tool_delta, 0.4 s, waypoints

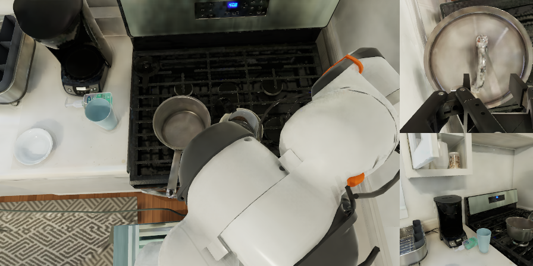R 442 742 261, 0 100 1, -99 0 13, 52. Camera 971, 0 95 32, 100 0 0

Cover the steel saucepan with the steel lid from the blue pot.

R494495547500500500501
